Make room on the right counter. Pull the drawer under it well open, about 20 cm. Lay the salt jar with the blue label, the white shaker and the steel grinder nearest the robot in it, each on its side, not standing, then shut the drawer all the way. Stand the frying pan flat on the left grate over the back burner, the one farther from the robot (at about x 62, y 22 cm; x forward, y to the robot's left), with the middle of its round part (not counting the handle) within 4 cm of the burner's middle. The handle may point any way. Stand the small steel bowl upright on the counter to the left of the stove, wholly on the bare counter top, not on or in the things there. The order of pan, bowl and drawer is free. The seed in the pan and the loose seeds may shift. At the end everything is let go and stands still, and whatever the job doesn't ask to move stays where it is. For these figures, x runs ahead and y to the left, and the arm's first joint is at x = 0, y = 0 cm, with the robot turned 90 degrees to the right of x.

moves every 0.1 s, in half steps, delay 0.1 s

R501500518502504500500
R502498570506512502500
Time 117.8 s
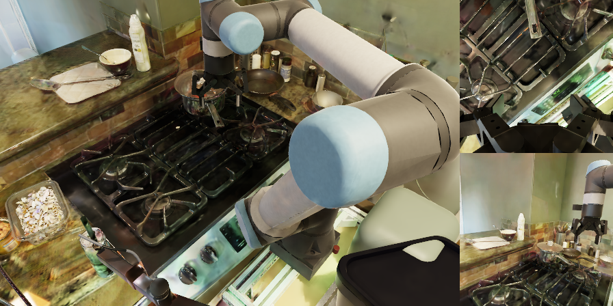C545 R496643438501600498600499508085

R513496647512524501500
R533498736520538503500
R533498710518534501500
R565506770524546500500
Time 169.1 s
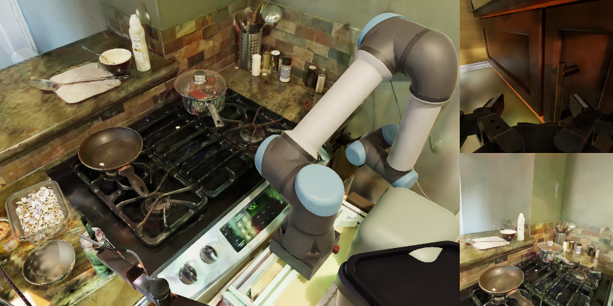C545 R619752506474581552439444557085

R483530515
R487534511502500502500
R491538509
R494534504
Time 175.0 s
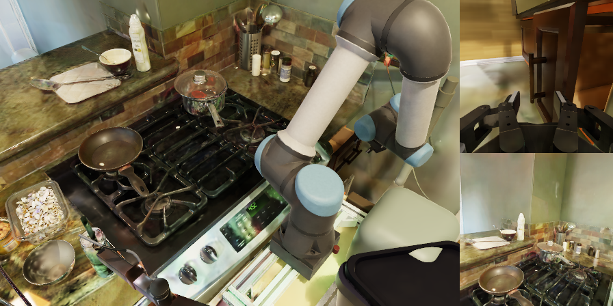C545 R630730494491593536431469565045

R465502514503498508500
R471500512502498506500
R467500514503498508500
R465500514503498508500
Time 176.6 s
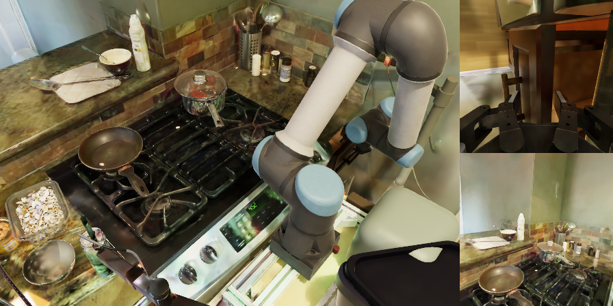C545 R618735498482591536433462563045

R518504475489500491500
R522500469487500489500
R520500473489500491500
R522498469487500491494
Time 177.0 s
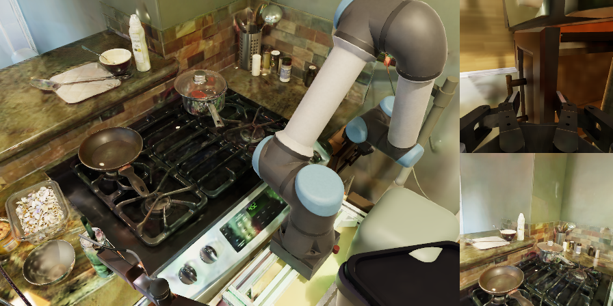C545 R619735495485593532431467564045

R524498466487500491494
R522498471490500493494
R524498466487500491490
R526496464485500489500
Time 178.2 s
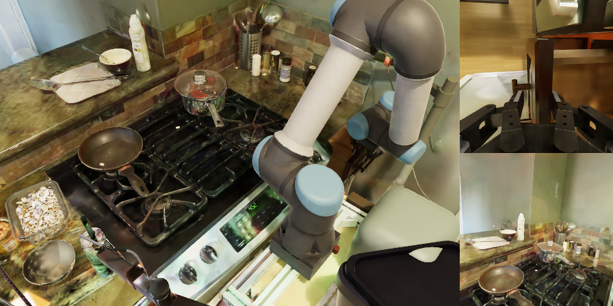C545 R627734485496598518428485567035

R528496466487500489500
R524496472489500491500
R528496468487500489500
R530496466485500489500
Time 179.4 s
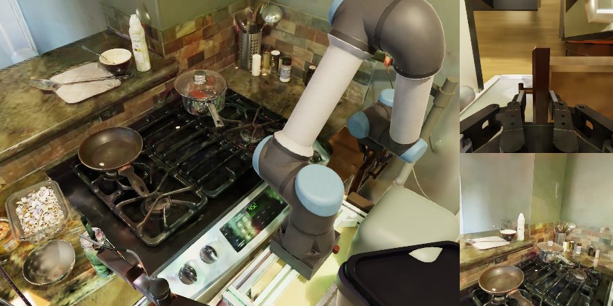C545 R634733475508600503427504568028

R519488485494502494506
R513480491498502498508
R508472496500502500514
R506466500502500502514
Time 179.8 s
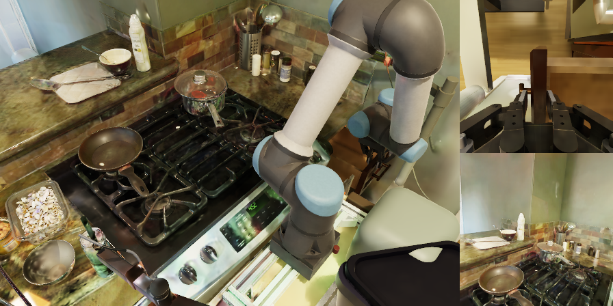C545 R636732473510600500427507568028

R504462502502500502516
R504460502504500504512
R504468502504500502508
R506478502502500502506
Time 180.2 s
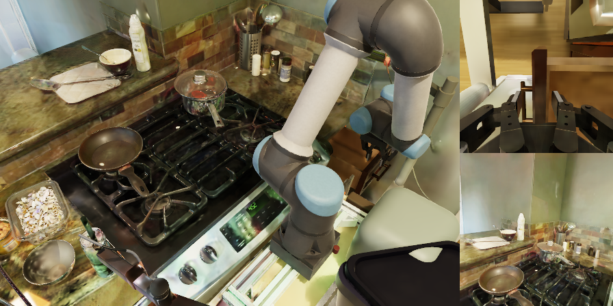C545 R636728473509600500427506568041

R506486502
R506492502
R506496502
R506496502
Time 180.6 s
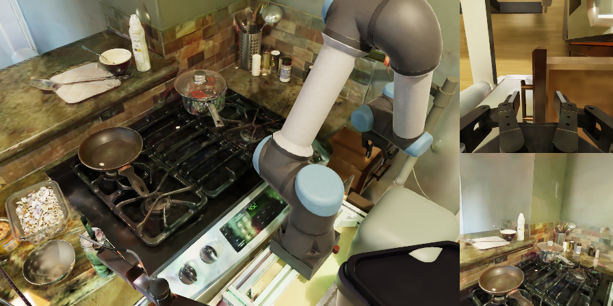C545 R636726473508600501427506568045

R504498502
R504498502
hold
hold
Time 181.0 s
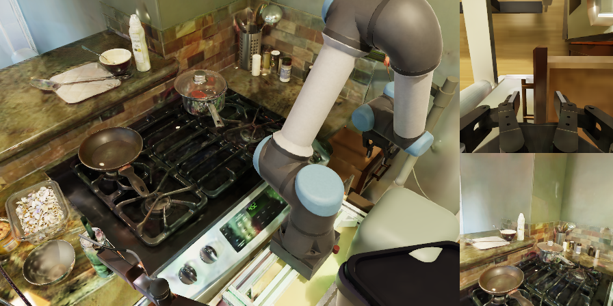C545 R636726473508600501427505568045

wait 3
R491494517502496498500
R472476558507486492500
R437448620515468481500
R387414685524450472500
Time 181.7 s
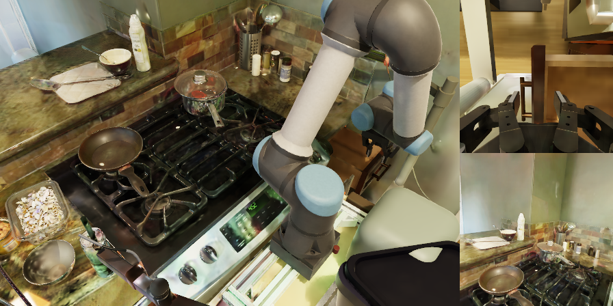C545 R636725475509600502425506566045

R398424665523456477500
R350400698528444472500
R381422648523458479500
R331398675531446476500
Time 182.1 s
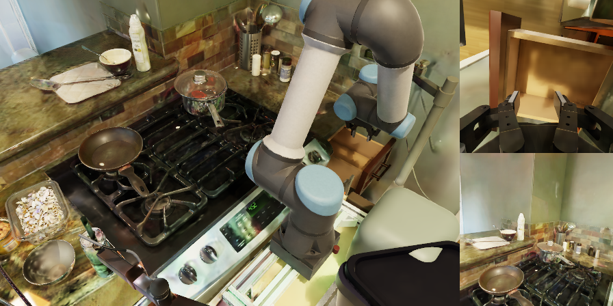C545 R623715496518597514415508552045

R364420631523458483500
R315396650531450480500
R281382652535444480500
R317404620529454484500
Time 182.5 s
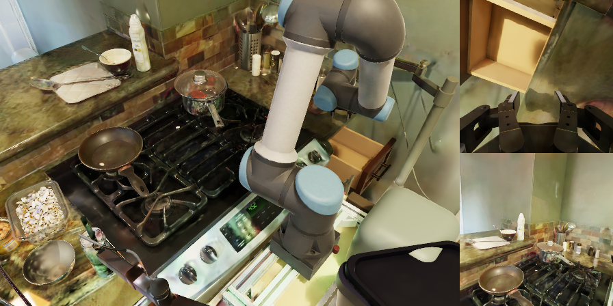C545 R605705514522593529407511535045

R312404606529456486500
R347422578523466491500
R389444553516476493500
R428464533510484495500
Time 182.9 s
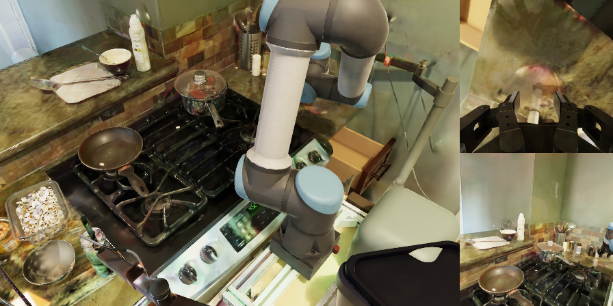C545 R585694526521588542403514520045

R459480517506492498500
R479490509
R488494505
R494496502
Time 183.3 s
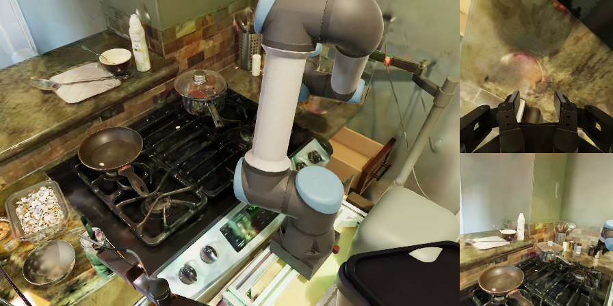C545 R577690530520586547402515515045

R496498502
hold
hold
hold
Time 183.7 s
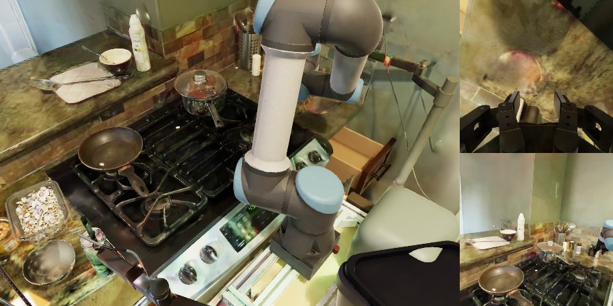C545 R576690531520585548402515515045

hold
R495500518502498502500
R478494570510490503500
R451490641523480509500
R413488716535468512500
R420492689529472512500
R386494728537464514500
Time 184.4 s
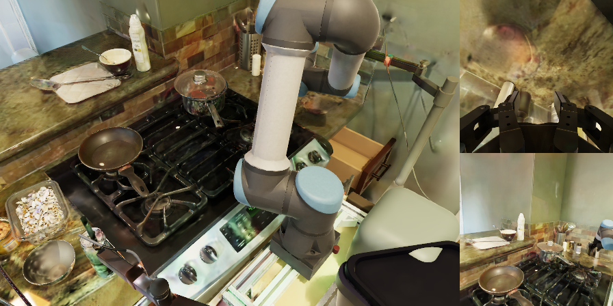C545 R572688545515582556401511509045

R353502746541458517500
R374504698533466514500
R347512706537460516500
R334520693537458516500
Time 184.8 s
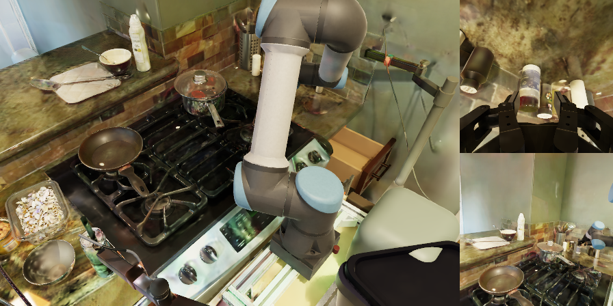C545 R557686572501572569400505495045

R331524675535458516500
R354524637529464514500
R396522591521476511500
R435518550510484507500
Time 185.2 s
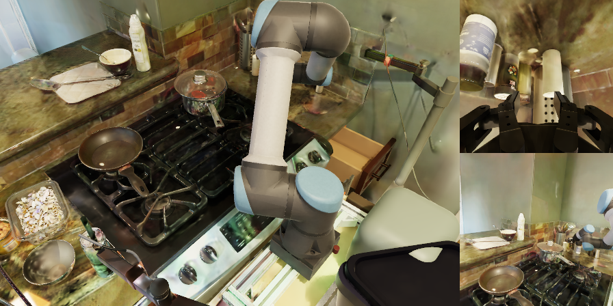C545 R539688594485561578402501480045

R465514524506492504500
R483512511
R492512504
R496512502
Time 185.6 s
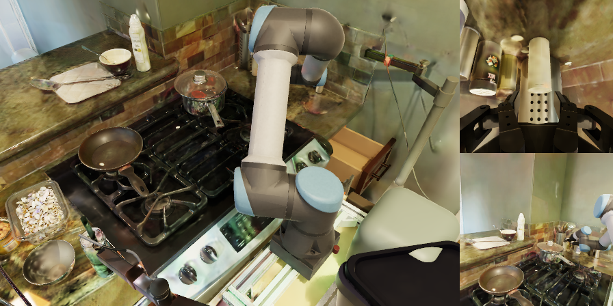C545 R533688598480557580403500475045

R498510500
R500508498
R500504498
hold
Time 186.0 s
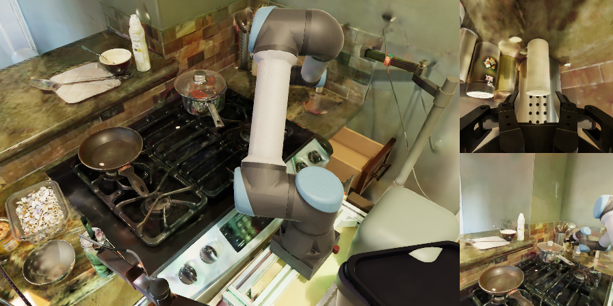C545 R533690599479557580403500475045

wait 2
R500510498
R498522498
R494530504
R493534512
R491534523
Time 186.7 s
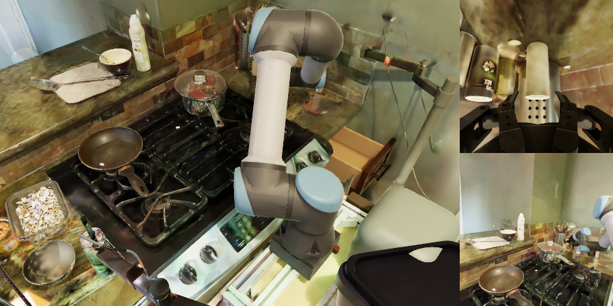C545 R532692598479557579403500475045

R490530529
R490528535
R490526535
R492522535
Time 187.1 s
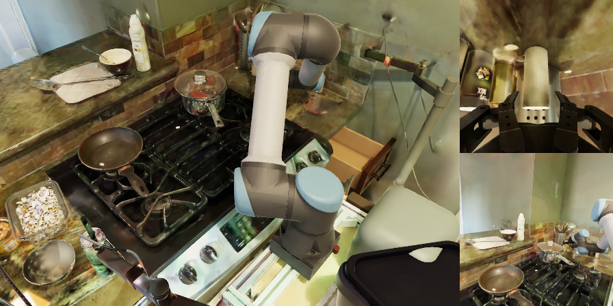C545 R531696601479557579403500475045

R494520530
R495514522500500500477
R497510516500500500477
R499504510500500500477
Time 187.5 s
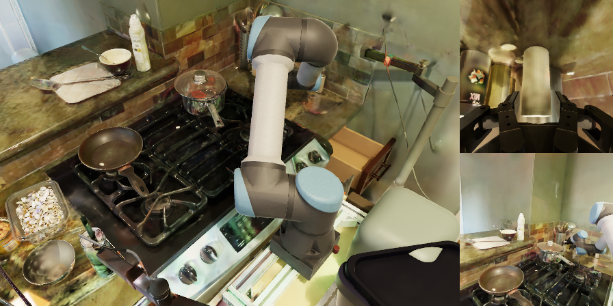C545 R530698604479557579403500475045

R498502506
R500500504500500500486
R500500502500500500487
R500500502500500500487
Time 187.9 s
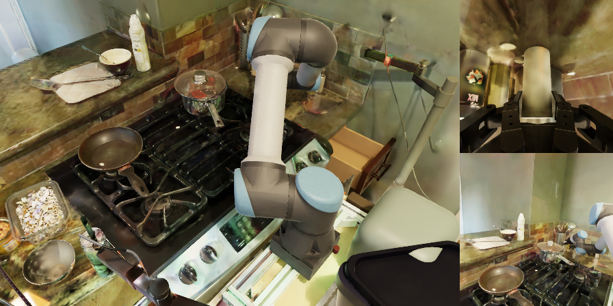C545 R530699606479557579403500475036

R500500502500500500487
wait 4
R502490494500502500490
R501478490500504500490
R503472482500508500490
R504466474500510500490
R504468476500510500490
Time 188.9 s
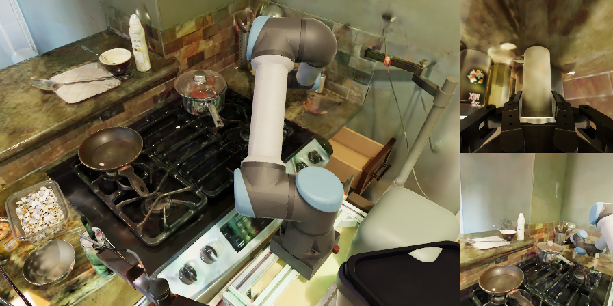C545 R530698605480557579403500476036

R506466472500510500490
R506466470500512500490
R506470474502510500490
R506468472502510500490
